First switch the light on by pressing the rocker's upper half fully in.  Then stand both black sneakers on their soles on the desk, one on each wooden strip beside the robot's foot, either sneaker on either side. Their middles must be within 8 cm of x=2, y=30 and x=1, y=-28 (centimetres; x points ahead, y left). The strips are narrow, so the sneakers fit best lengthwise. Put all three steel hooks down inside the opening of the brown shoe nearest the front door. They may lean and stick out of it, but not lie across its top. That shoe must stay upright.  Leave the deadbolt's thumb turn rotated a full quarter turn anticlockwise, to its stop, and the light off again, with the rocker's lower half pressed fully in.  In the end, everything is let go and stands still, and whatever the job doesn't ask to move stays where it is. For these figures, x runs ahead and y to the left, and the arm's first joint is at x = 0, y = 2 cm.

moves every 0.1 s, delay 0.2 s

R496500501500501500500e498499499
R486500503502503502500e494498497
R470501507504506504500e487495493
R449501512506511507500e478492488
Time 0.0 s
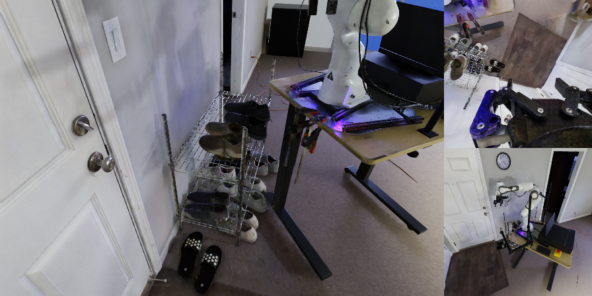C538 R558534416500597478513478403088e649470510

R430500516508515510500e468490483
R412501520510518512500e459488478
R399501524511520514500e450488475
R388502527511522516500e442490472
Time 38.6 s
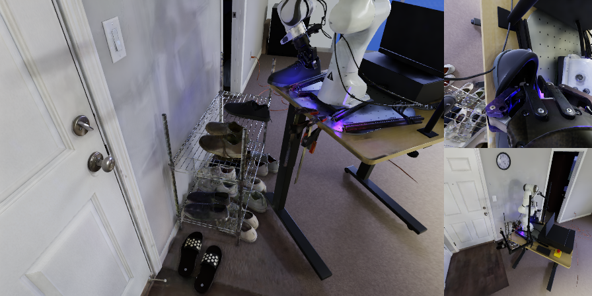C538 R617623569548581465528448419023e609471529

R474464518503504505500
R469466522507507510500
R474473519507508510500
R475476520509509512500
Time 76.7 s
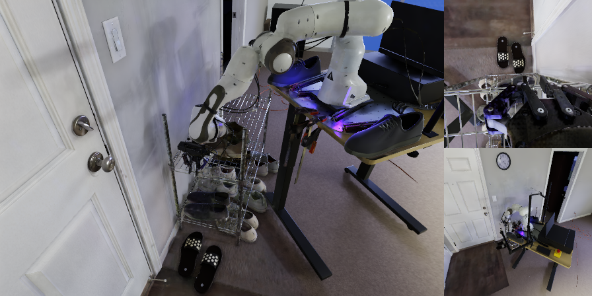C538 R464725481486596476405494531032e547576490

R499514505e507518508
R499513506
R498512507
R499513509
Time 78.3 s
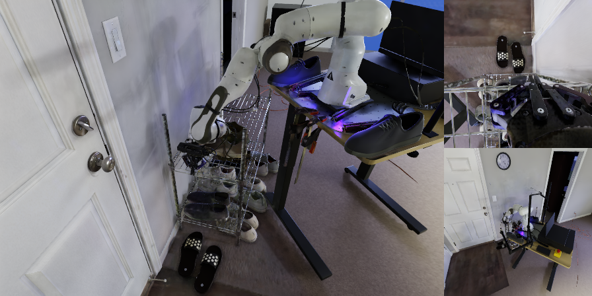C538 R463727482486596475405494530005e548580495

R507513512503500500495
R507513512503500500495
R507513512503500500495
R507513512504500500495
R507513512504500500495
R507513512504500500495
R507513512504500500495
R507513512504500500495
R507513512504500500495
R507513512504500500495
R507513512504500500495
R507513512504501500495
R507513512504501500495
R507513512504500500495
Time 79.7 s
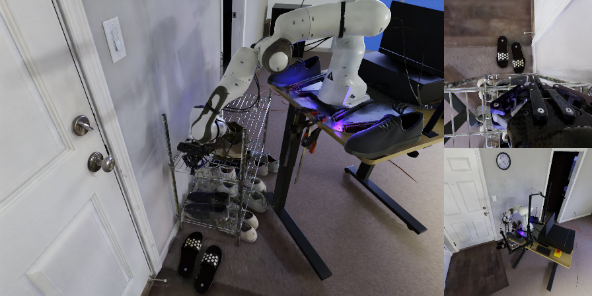C538 R463727482486596474405494530005e548580496

R505505508504500500495
R503496503504500500495
R501486499504500500495
R499477494504500500495
R497460487503500499495
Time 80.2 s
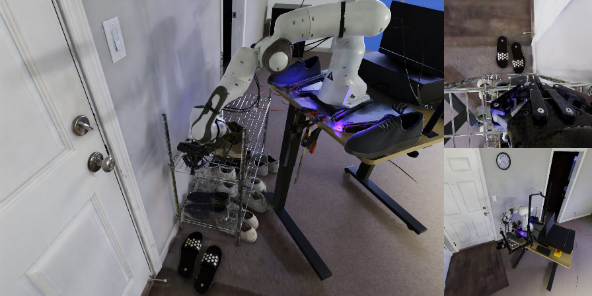C538 R463727482486596475405494530005e548579496

R497447479
R501433484
R507425493
R516421509
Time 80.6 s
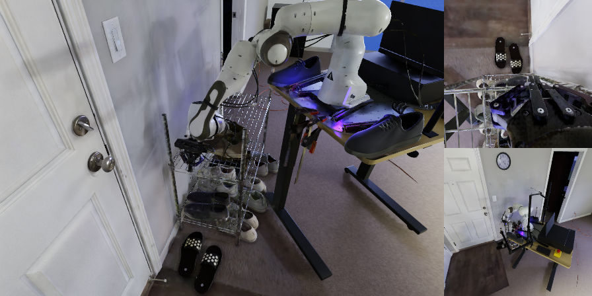C538 R460719480484596476405492530005e545570495

R523420522501500497495
R537425532
R548430537500500498495
R543450525
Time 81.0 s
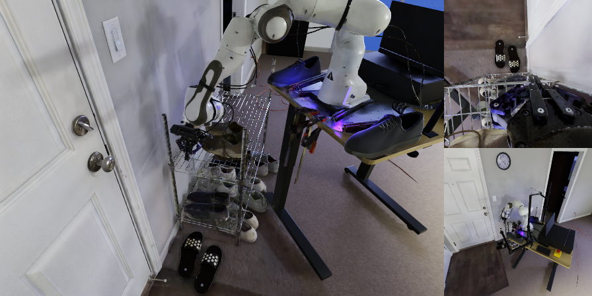C538 R459699482484596477405492531005e541550495

R547463520500500499495
R547474516
R550480516501501500495
R539484512
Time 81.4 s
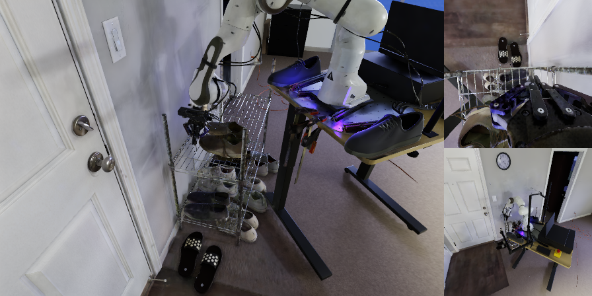C538 R468686493485596477406493532005e542532504

R538486514
R538487516501501501495
R542488518
R534490514
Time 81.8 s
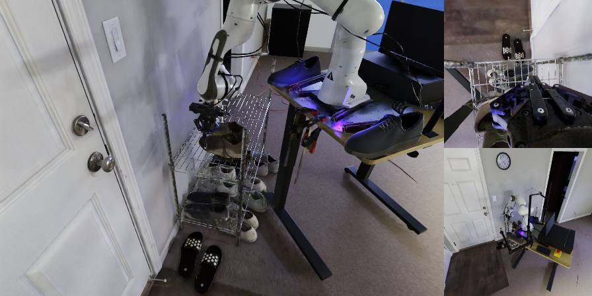C538 R480683498485596478406493533005e544525511

R535490515500502501495
R536490517
R540490519500502501495
R532492515
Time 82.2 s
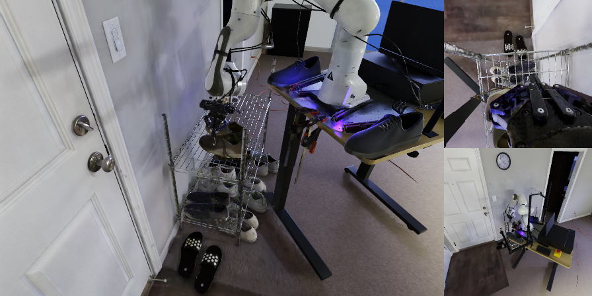C538 R491682503484596479407492535005e547523522

R533494517500502501495
R534495518
R536497518501502501495
R530499515
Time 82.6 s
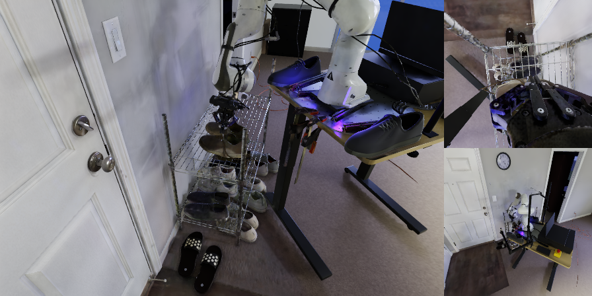C538 R501680509483596479408492537005e552522535

R522502517
R514504517
R509505517
R506505515
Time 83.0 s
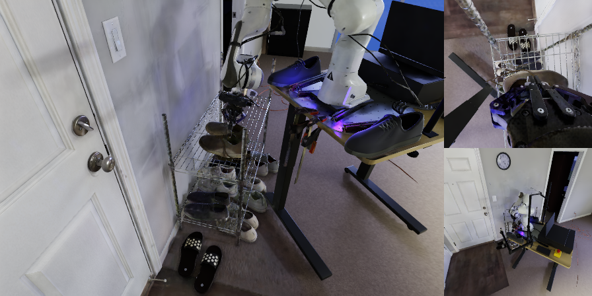C538 R511680514483596480408492539005e558522546

R505505512
R504505510
R504505509
R503505510
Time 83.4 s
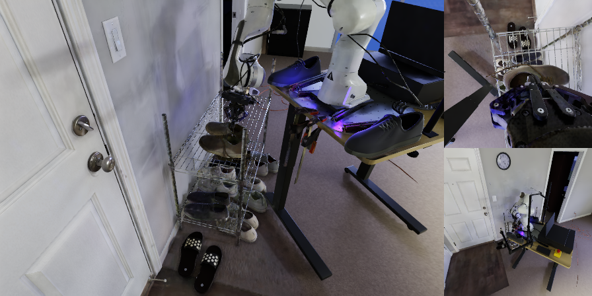C538 R514680519482596479408491539005e561523550

R504505510
R504506511
R503506508
R502505506
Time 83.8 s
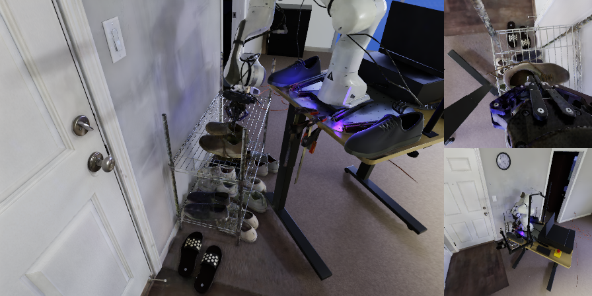C538 R515680521482596479408491539005e562523551

R501505504
R500505502
R500505502
R500505502
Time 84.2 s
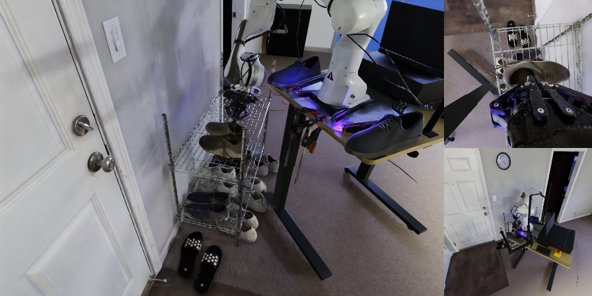C538 R515680523482596479408491539005e563523552

R500504502
R500503502
R499502502
R498501501
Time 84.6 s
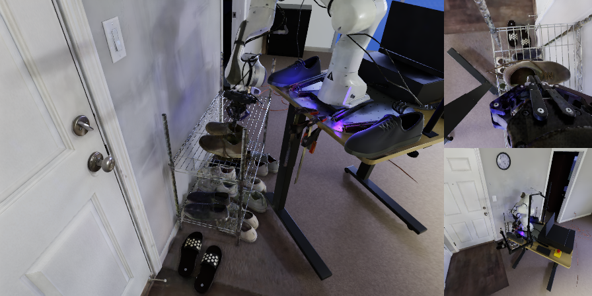C538 R516681523482596479408491538005e563524553

R497500501
R497500501
R498500501
hold
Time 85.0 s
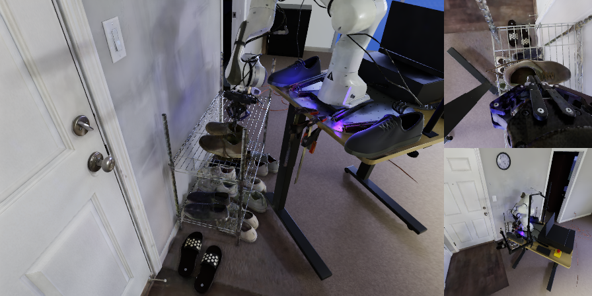C538 R516681523482596480408491538005e563524553

hold
hold
hold
R499503498
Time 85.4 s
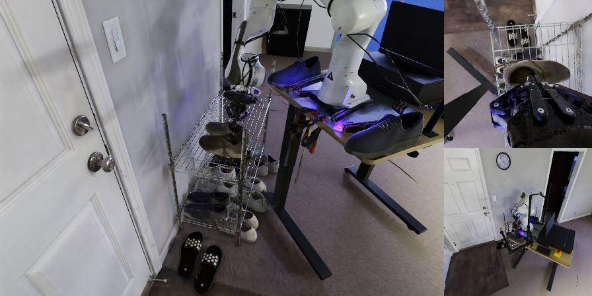C538 R515681523482596480408491538005e563524553

R499506497
R499507497
R499509496
R498509496
R498509497
R498509497
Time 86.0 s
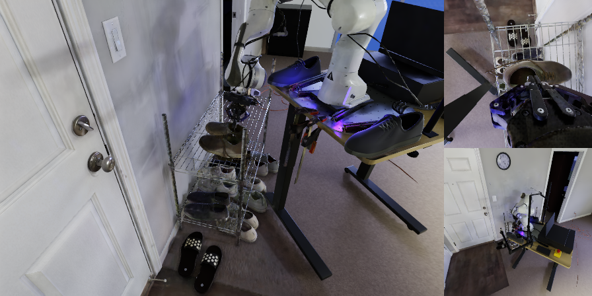C538 R515683523482596480408491538005e563526553

R498510498
R498509498
R499510499
R499510499
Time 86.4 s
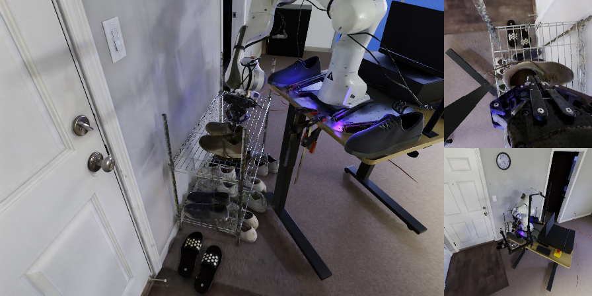C538 R515686522482596479408491539005e562529554

R500510500
R500510500
R500511501
R500510501
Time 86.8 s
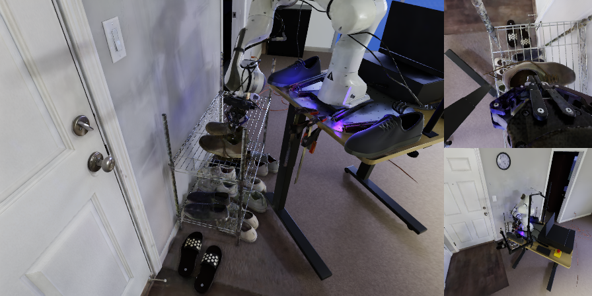C538 R515688521481596479408491539005e562532554

R500511501
R500511501
R500510500
R500511500
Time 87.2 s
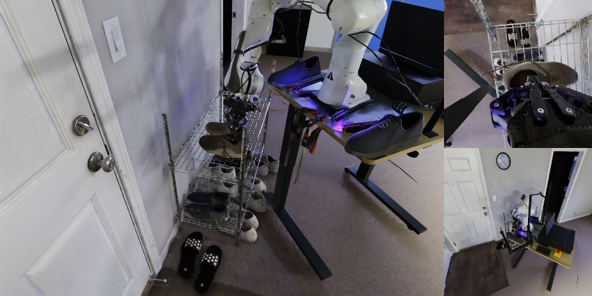C538 R515691521481596479409491539005e562534555

R501511500
R501510500
R501511501
R500511501
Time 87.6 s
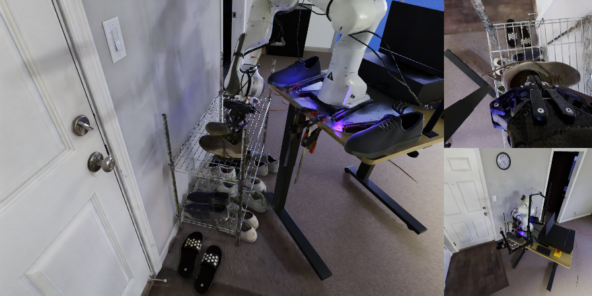C538 R515693521481596479409491540005e561537555

R500511501
R500511501
R500511500
R501510500
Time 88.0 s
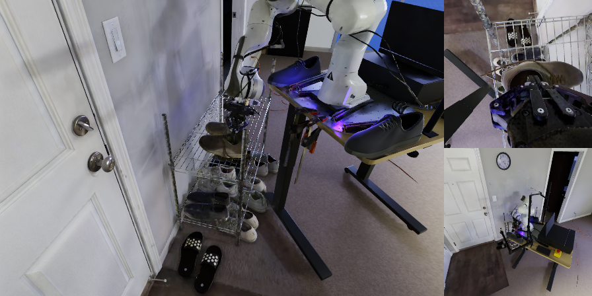C538 R515696521481596479409491540005e561539555

R501511500
R501511501
R501511501
R500511501
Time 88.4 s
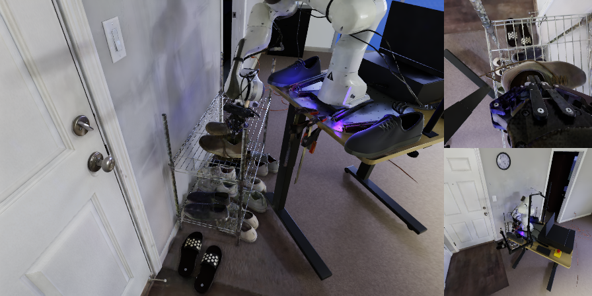C538 R515698521481596479409491540005e561542555

R500511501
R500511501
R501511501
R501511501
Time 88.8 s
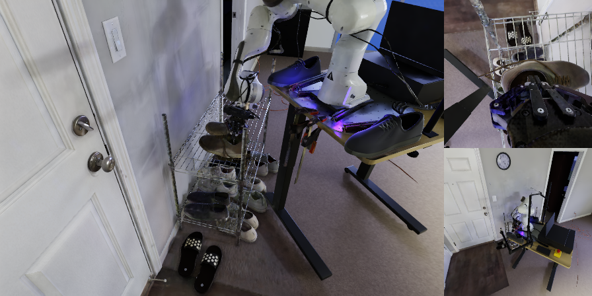C538 R515701521481596479409491540005e561544555

R501511501
R500500500500500500495
hold
R500499500
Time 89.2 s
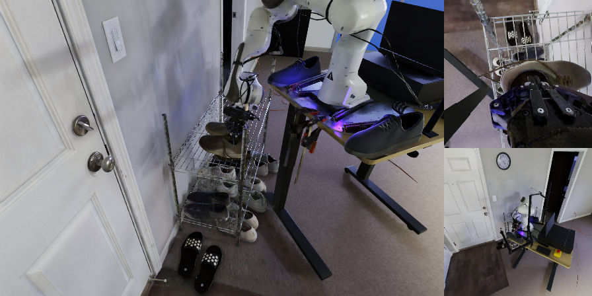C538 R515702521481596479409491540005e561546555

hold
R500499500500500500514
R500499500500500500513
R500499500500500500512
R501499500500500500510
hold
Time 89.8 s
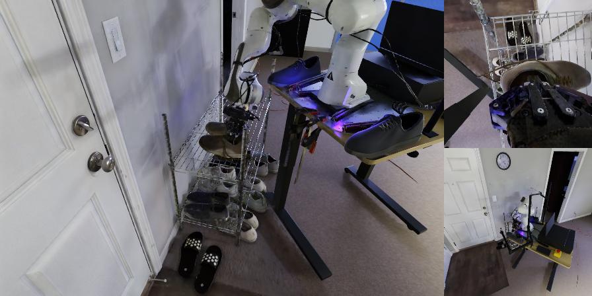C538 R515702521481596479409491540013e561546555

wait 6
R510499495
R519498491
R513477487
R503457485499498499500
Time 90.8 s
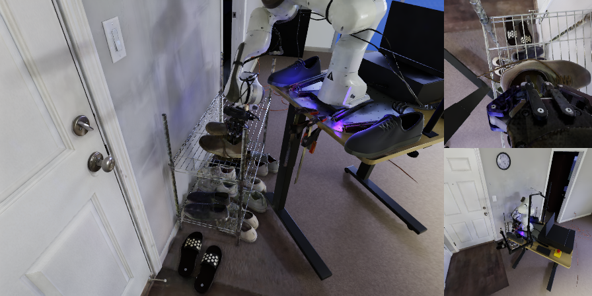C538 R515702521481596480409491541018e561545555

R485460480499496499500
R474469477499495497500
R468482471499494496500
R474491475500495496500
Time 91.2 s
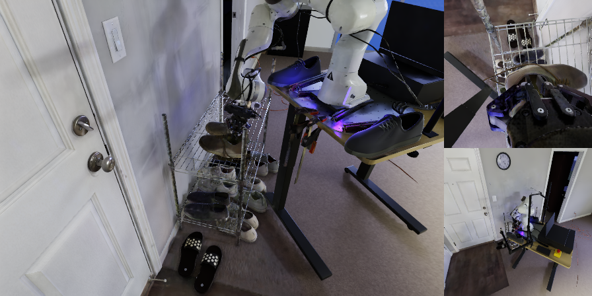C538 R515695517481596479409491541018e561542555

R470499476501496496500
R468504476501496496500
R463507476500496496500
R467504482500498497500
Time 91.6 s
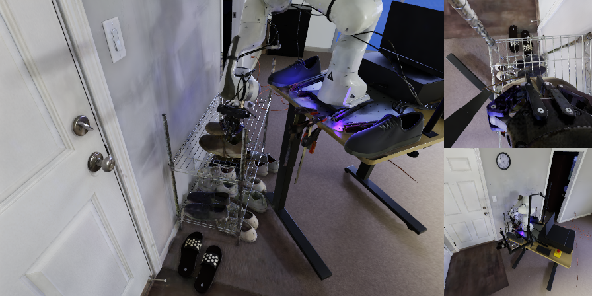C538 R508693508484596477407493536018e553536542

R465506480500498497500
R464510478499498497500
R461514476499498497500
R467511481
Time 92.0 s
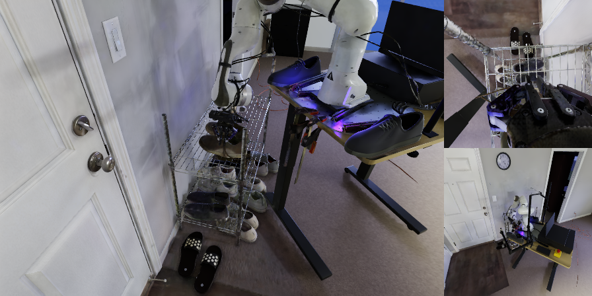C538 R500696501488596477405496532018e546535527

R467518480500499498505
R469526479499499498505
R469533479499499498505
R472530482
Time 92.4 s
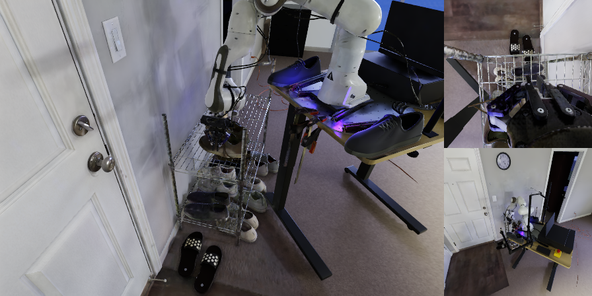C538 R491700496490597476405498530020e542538515

R474529484
R476525485
R477522487500498499500
R479519488
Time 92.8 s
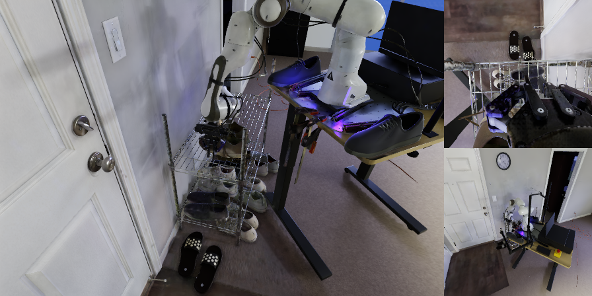C538 R486708491491597476405499531023e541546507

R481516489
R483513489
R485510490
R486509490
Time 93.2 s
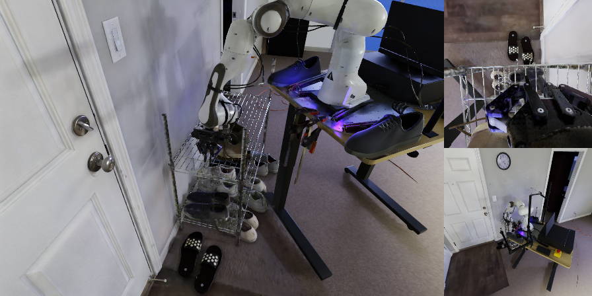C538 R482713489492597476405499530023e541553503

R487508490
R488508490
R489506491
R491503492
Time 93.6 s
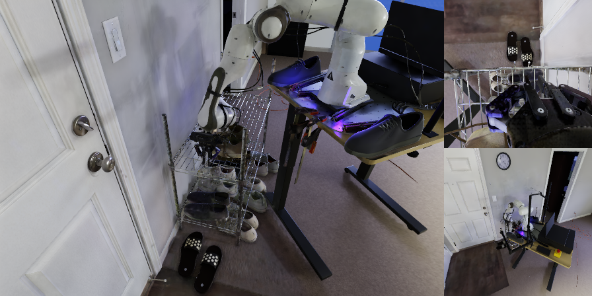C538 R480716488491597476405499531023e541556502

R492501493
R493500494500497499500
R494499494500497499500
R494499494500497499500
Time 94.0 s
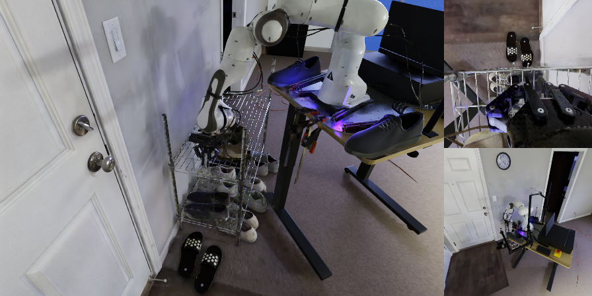C538 R479717487491597476405499531023e542558501

R495499494
R497500495
R499500497
hold
